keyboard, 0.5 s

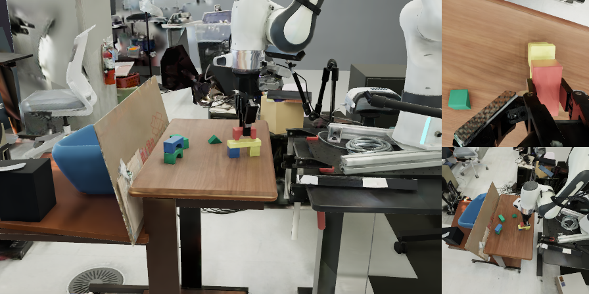R 67 352 1121, 0 100 0, 24 0 -97, 30. Camera 428, 0 34 94, 100 0 0

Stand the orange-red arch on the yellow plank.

> d1 f7 s1 x30
